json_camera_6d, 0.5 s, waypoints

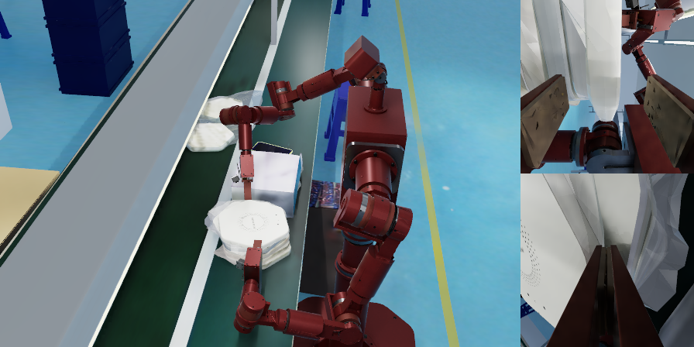R -42 81 1971, 4 100 -2, -6 2 100, 0. L -8 232 1765, 12 -56 82, 0 -82 -57, 47. Camera 1300, 0 -83 -56
{"right": {"position": [-0.042, 0.081, 1.971], "rotation": [-0.997, 0.042, -0.057, -0.056, 0.023, 0.998], "gripper": 0.000}, "left": {"position": [-0.008, 0.232, 1.765], "rotation": [-0.993, -0.065, 0.096, -0.001, -0.824, -0.567], "gripper": 0.047}}

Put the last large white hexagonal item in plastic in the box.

{"right": {"position": [-0.038, 0.094, 1.950], "rotation": [-0.997, 0.043, -0.059, -0.058, 0.023, 0.998], "gripper": 0.000}, "left": {"position": [-0.008, 0.231, 1.764], "rotation": [-0.994, -0.062, 0.089, 0.000, -0.823, -0.568], "gripper": 0.003}}
